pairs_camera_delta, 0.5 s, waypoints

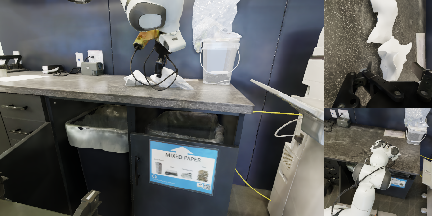R -1 -175 739, -8 52 85, 28 -81 52, 88. Camera 151, 2 -95 -31

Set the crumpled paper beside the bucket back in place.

position x=+6 y=+11 z=+25 rotation rx=+0.8 ry=+1.3 rz=-1.8 grip=-4
